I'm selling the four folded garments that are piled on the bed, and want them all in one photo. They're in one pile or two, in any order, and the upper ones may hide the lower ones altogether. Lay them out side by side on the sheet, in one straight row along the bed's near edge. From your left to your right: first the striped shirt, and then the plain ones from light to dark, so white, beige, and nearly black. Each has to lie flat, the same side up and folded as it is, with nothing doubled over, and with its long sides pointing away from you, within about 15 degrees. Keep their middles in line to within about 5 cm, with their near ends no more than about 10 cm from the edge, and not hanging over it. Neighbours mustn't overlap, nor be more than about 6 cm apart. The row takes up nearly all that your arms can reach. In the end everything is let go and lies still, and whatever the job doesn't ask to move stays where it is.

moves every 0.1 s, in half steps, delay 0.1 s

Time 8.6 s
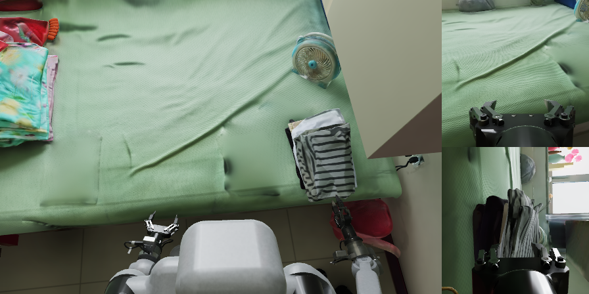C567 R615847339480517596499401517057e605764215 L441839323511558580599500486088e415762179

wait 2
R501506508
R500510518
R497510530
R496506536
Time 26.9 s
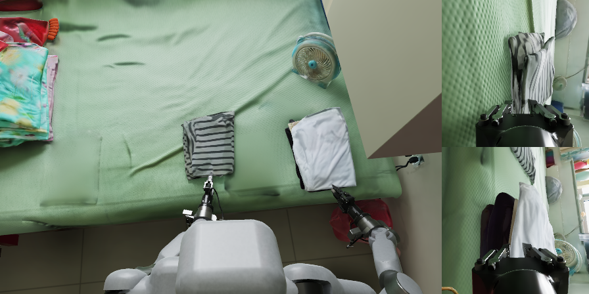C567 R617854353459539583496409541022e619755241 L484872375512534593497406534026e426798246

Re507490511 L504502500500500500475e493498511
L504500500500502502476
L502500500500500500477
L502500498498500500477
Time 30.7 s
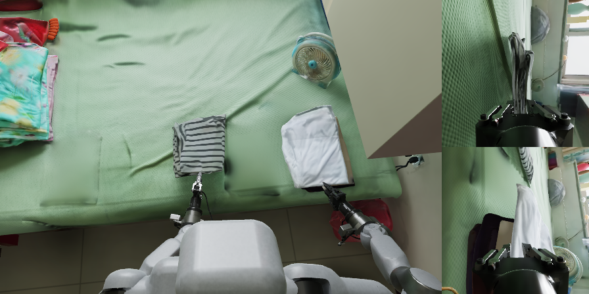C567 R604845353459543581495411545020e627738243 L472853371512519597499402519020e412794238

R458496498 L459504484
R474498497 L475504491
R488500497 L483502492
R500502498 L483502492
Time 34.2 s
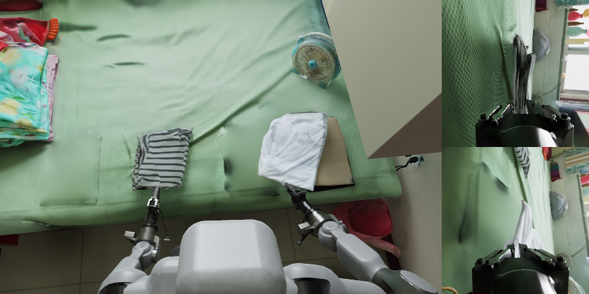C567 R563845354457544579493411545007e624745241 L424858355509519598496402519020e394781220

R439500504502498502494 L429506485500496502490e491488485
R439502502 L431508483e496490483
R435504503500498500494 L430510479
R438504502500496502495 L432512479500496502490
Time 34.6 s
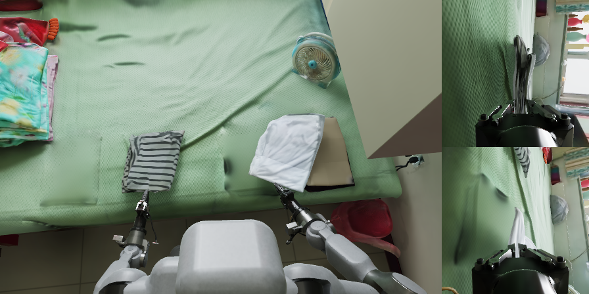C567 R551846355457543579493411545003e621752239 L412859351508519598496402519020e392778218

R437504504 L440518478
R500500500 L500500500500500500490
R500500500 L500500500
R508506505 L502494502
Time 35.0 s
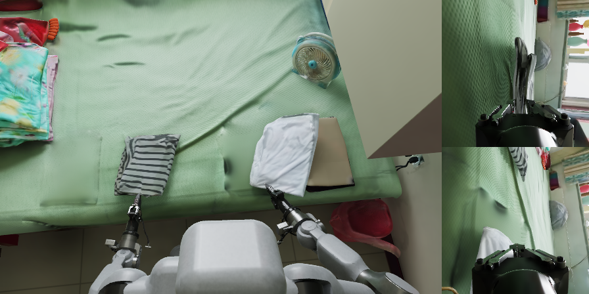C567 R544847355455543578493411545000e618756240 L405861348507520598496402520020e390777217

R488502499 L492498499
R498500500 L496498502
L496498502
L496498502
L496496502
L495516485498500504490
L493534469495500508490
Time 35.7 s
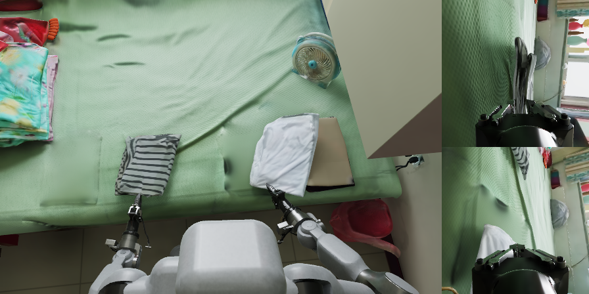C567 R544847355455543578493411545000e618756240 L405861348507519598496402520020e390777217

L494548459493500507490
L498552458491500507490
L499544468491500505490
L500536478494500501490
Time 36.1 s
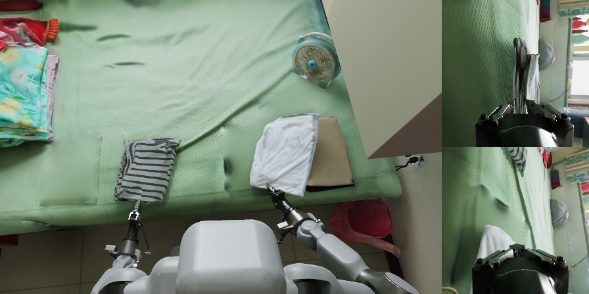C567 R543847355455543578493411545000e618756240 L403869342506523597501403523020e391777216

L503516488496500500514
L504500496
R508506497490512495514 L504490498500500500520
R515510493479522492508 L500486502500500500512
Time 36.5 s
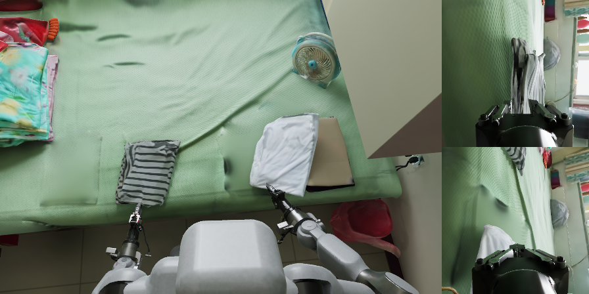C567 R544848355457545579493412546001e618756240 L404871340506525597501403525033e391777216

R509504489476524496510 L498480480494500501515
R511502491476526496505 L498470458490500501510
R509506489479522494510 L517454472482502500513e465442454
R503502492482520496507 L534442500476502502509e459440468
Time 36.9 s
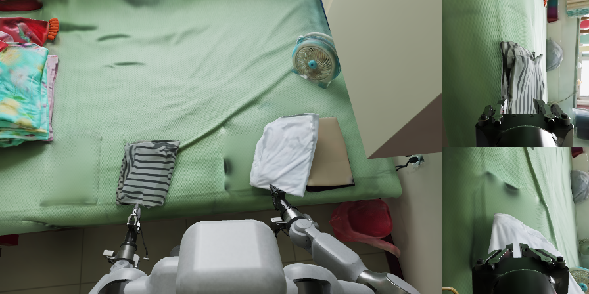C567 R549851353475560576498422562013e619756239 L403868335505532595502405532050e387771211

R502500496486516499505 L536432518482502500505
R502500498486516499508 L542436520480504498508
R508504497483520494507e480528496 L546442523476504500507
R502500498486516497500e479532492 L542442526482504500505
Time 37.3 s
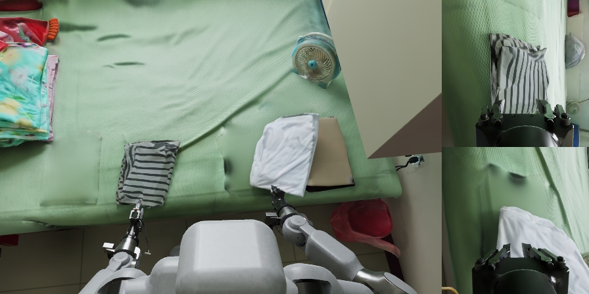C567 R551852351487571570504430572022e617758240 L409858337506549587504413549061e379761209

R502498498488516499508 L547454533484504500508
R511506495484518496507 L552466542480502502507e495514532
R504502498486516497500 L555462548484502500505e500526538
R504502498486516497507e417582445 L555468552486502499506
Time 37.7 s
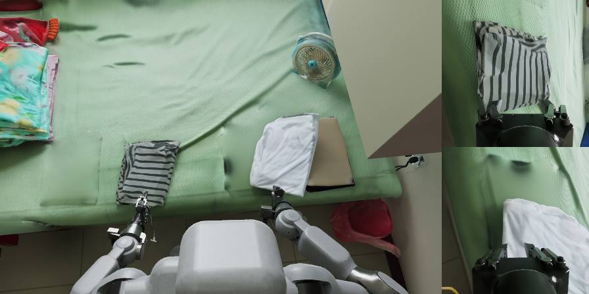C567 R553853350498578562511438578030e612765239 L418850343506562579506421561069e375760215

R509508491484520498507 L555482552484502500506
R511508491484520498505 L556482558486502501500
R513506495484518496508e410564481 L558484558486502501507
R511508493484520496507e406560490 L556484558484502500505
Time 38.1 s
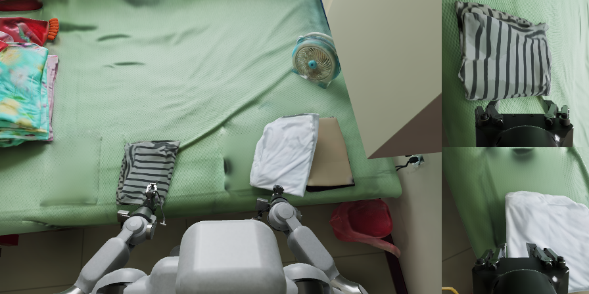C567 R555854349508585552518447583038e596779232 L428848353506571570507430571076e377768227

R511508495484520496500 L555484556484502500500e539554574
R506504501492512499500 L552488558484502502507e548554579
R502502504e455520487 L554494558482502500507
R502504498e448520477 L552496560482502500505
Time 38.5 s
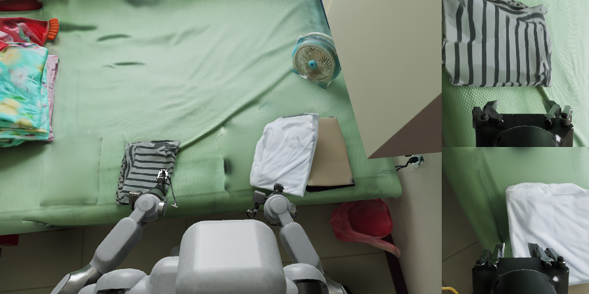C567 R556855349515588545525453584044e583788232 L438846363506580559509440580084e385777243

R499506492 L543510555479502504500
R504504496 L535520546477500506500
R500504496e457514484 L526522539481500506500e556522576
Re438518479 L516514524489500505500e540516540
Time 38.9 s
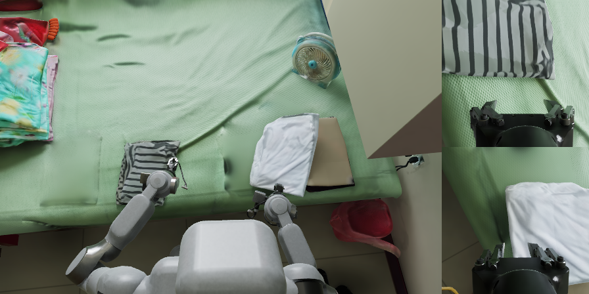C567 R556855348515588545526453584044e577790230 L446849372504589546511454588087e393782262

R499504494 L511518513490500503500
R506500499 L507520513487500505500
Re457510490 L509520513490500503500
Re449512487 L509516511492500503500
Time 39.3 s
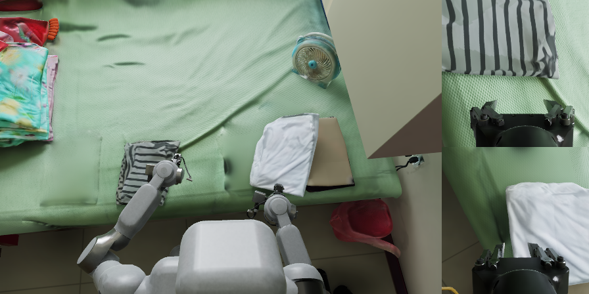C567 R556855348514588544526453584044e572791228 L448852375502592540512460591087e399784269

R496502496 L506516505492500503500
L507512507494500501500
L505514507494500501500
L508514505492500503500
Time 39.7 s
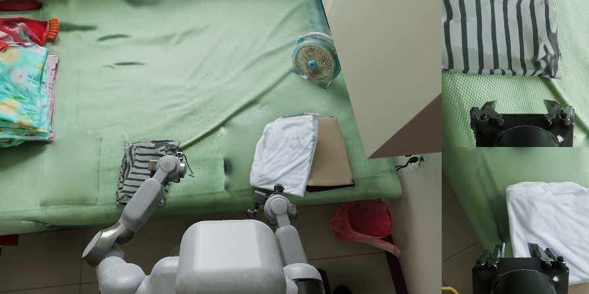C567 R556855348514588544526453584044e567793227 L449855377500594535512466593087e402784274

L506510503494500501500
Re484504498 L504504502
Re486504499
Le495494506
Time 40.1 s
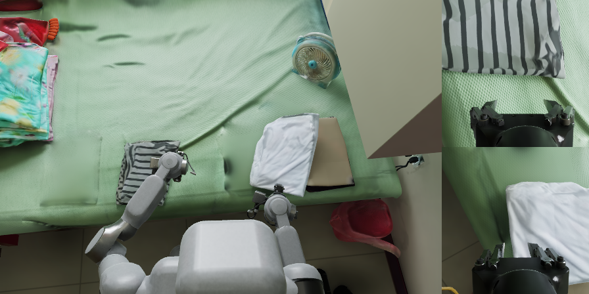C567 R556855348515588544526453585044e566793226 L450857378499595532512469594087e404784277

Le495494506
hold
hold
hold
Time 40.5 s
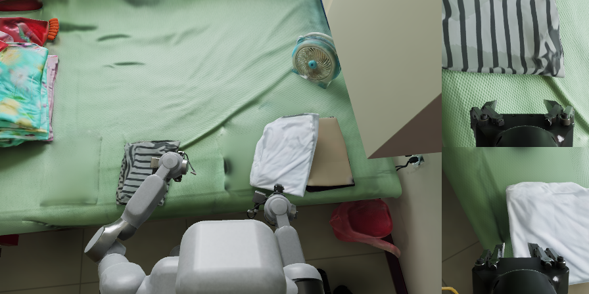C567 R556855348514589544526453585044e565793226 L450857378499595532512469594087e404783278

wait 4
L486526503492502501500
L474554503486504503500
L479540504490502503500
L480540502488502503500
L473552505484506502500
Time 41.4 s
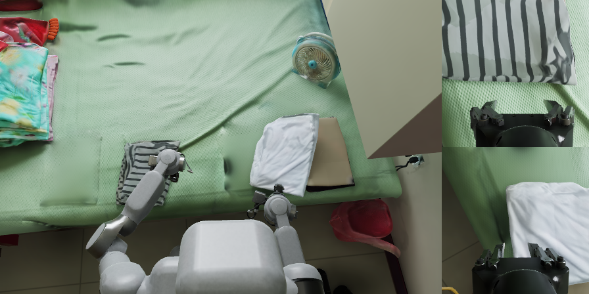C567 R556855348514589544526453585044e565793226 L446863378498597526514475596087e404783280

L476538502488502503500
L473518507492496501500
L471510513492496499500e499482528
L458506520494490501500e493482525
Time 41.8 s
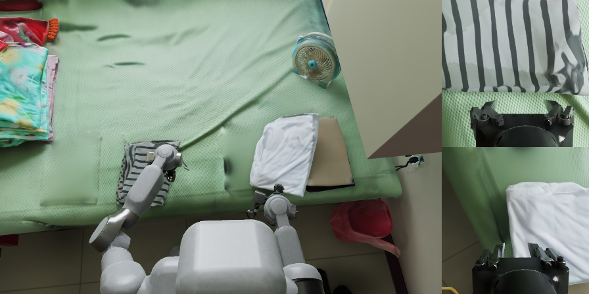C567 R556855348514589544526453585044e565793226 L441871379498599517515484598087e407781285

L449502523498488502500
R509524511488502497500 L452502521500488500500
R518546522478504496500 L448502519500486500500
R513540526486502497500 L446502519500486502500
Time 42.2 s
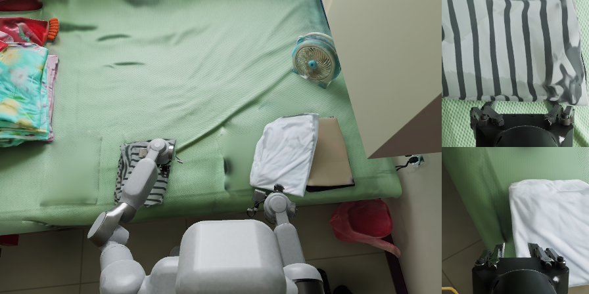C567 R557859348516591539527458587044e565794229 L432871384497599515508485599087e406778289

R509532515 L446504519500486502500
R504520504498500500482 L477478504502490500500
R500508504500500500482 L511454489506496501500
R498502504500500500488 L525462493506502501500
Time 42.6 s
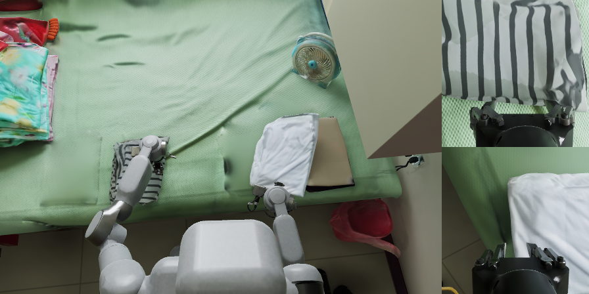C567 R559864351517592535527462588034e564795236 L425868386495599516499484599087e404777289

R498504500500500500480 L516458486510502499500
R498504500500500500482 L501446472514500499500
R500504500500500500488 L501436470518502500500e441492444
R500504500500500500488 L502442460520502498500e441490434
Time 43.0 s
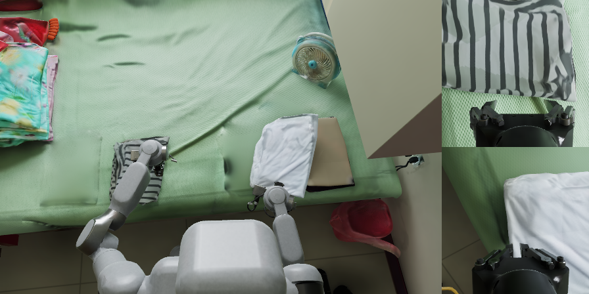C567 R559864351517592535527461588010e564795236 L427858382494597524499476597087e397777281

R500502500500500500491 L495452447520504498500
L494460441518504500500
L490470439516502498500
L487480432516502498500
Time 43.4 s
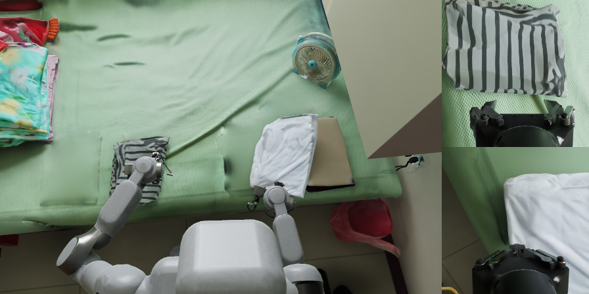C567 R559864351517592535527461588000e564795236 L425849373495593537500463593087e386775266

L483486428516502498500e475498389
L485488428516502498500e484496384
L482490426516502498500
L479490427516502500500
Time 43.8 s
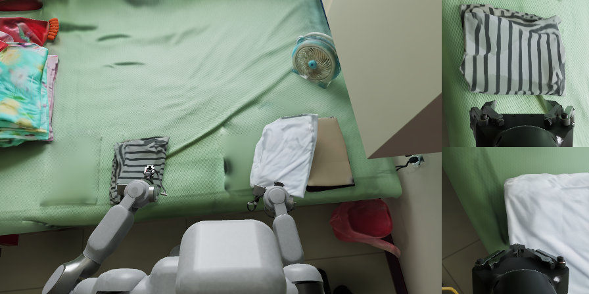C567 R559864351517592535527461588000e564795236 L421845360497587549500451587087e380773245

R500492500 L482490426514502497500
R500482500 L482490424514502497500e498468385
R500474502 L480490425514502499500e508466386
R502482504 L482492424514500497500
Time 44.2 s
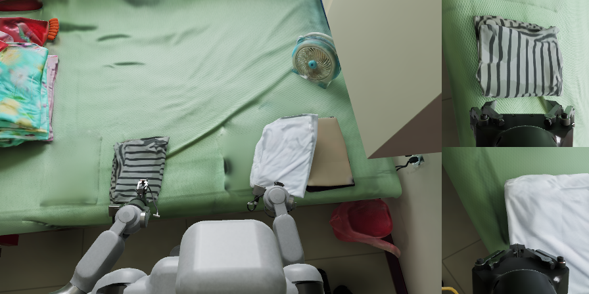C567 R558863351517592535527462588000e564795236 L417843347498580560502440580087e376765224

R502492504 L480492425514500497500
R502496504 L479494429512500499500
R502496504 L487498452506500499500
R502496504 L490498461506502499500e513472453
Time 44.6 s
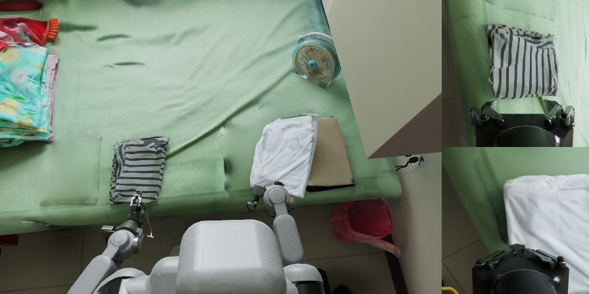C567 R558862351517592535527462588000e565795236 L413841334499574568501432574087e377755206

R502496504 L489492469508502499500e515474451
R502496502 L490498463506500499500
L493494473
L495498475504500500500
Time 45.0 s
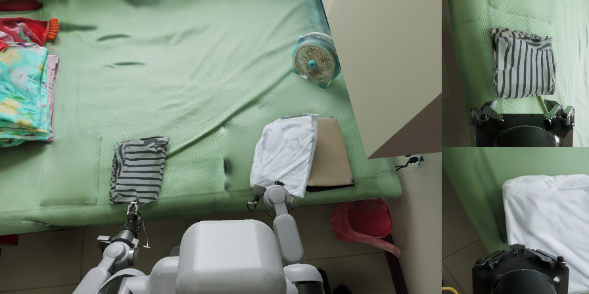C567 R559861351517592535527461588000e565795236 L411840328501570572501428570087e379750198

L496496483
L496500481502500498500
L495496485
L496498483504500500500
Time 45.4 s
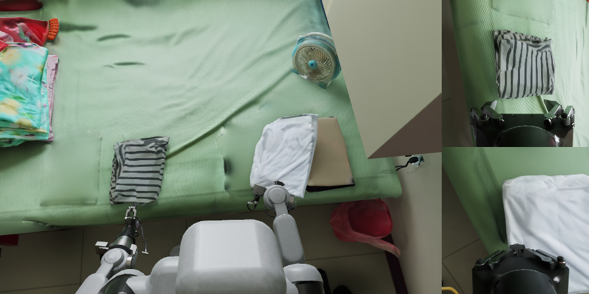C567 R559861351517592535527461588000e565795236 L410839324501568573501427568087e380747194

L497498488
L499502490
L498500496
hold
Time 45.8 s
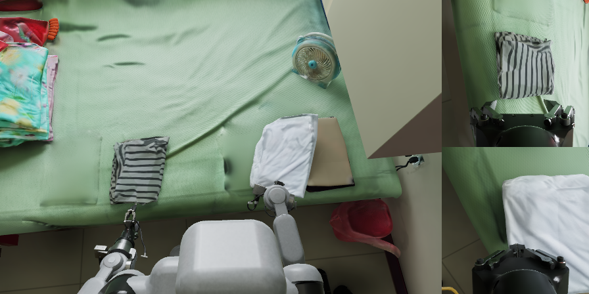C567 R559861351517592535527461588000e565795235 L410839322501567574501426567087e381745192

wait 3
R497494486514496497514
R493488473531492493513
R487492452533490493524
R483490452533488493516
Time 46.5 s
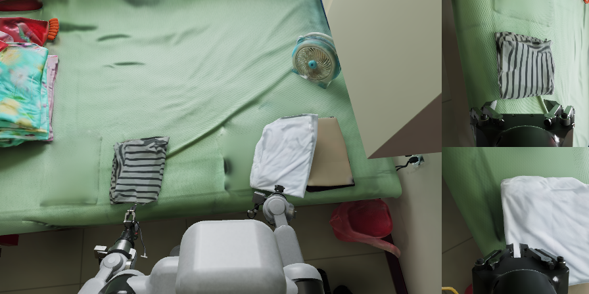C567 R559859349519585550522447582013e565792224 L410839322501567574501426567087e381745192

R488492457533490493523
R488500459533490495516
R494506465531488493519
R501516468529488489512
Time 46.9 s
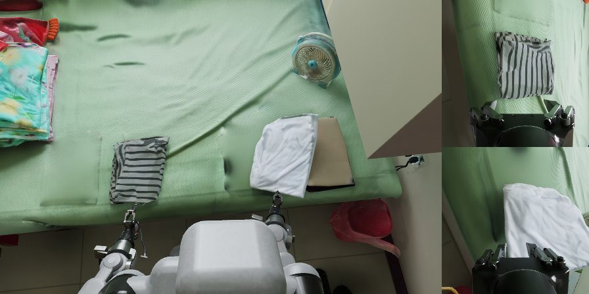C567 R557855344518569570513428568037e564785205 L410839322501567574501426567087e381745192

R504520476528486487513e527472471
R504526478526484487508e535480488
R510526485528484485511
R510532485526484487507
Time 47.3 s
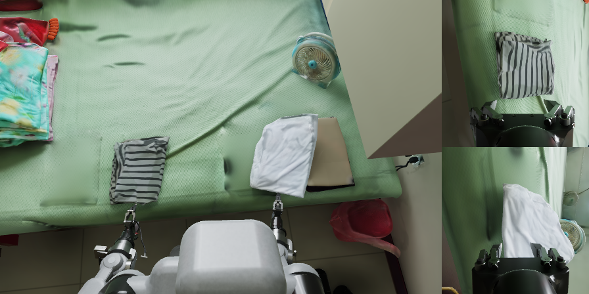C567 R558856342515546588498411546055e568779198 L410839322501567574501426567087e381745192

R512536485526484487511
R515532491528484485508e523514533
R518530500524486486509e526518543
R517528506519488488506
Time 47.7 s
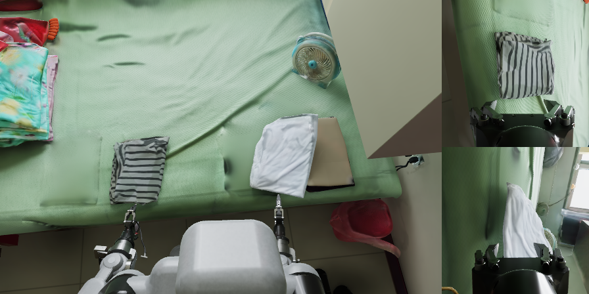C567 R560859341507524597484404525067e570781202 L410839322501567574501426567087e381745192

R517518526511494493500
R518512540
R517498552
R519496552e524510539
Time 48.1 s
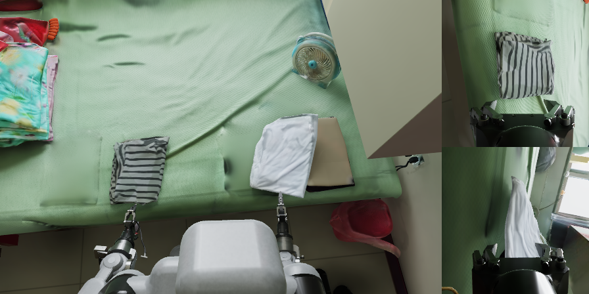C567 R563862347504517598479404518071e572784210 L410839322501567574501426567087e381745192

R513500531e521504526
R507500527
R505504525
R511498529
